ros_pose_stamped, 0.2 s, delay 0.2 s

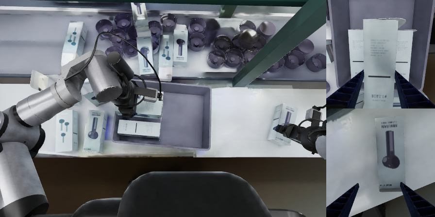R 265 -522 109, 32 -9 -94, -40 -91 -5, 86. L 361 91 175, -2 -26 -96, -100 9 0, 61. Camera 167 11 884, 25 -3 -97, 0 -100 3
right_pose: {position: {x: 0.2647, y: -0.5224, z: 0.1093}, orientation: {x: 0.964, y: -0.208, z: 0.168, w: 0.008}}
right_gripper: {position: 0.0856}
left_pose: {position: {x: 0.3611, y: 0.0915, z: 0.1751}, orientation: {x: 0.669, y: -0.731, z: 0.089, w: 0.098}}
left_gripper: {position: 0.0612}

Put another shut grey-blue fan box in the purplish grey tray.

right_pose: {position: {x: 0.2609, y: -0.5408, z: 0.1027}, orientation: {x: 0.964, y: -0.202, z: 0.170, w: 0.022}}
right_gripper: {position: 0.0858}
left_pose: {position: {x: 0.3611, y: 0.0913, z: 0.1750}, orientation: {x: 0.669, y: -0.731, z: 0.089, w: 0.099}}
left_gripper: {position: 0.0577}
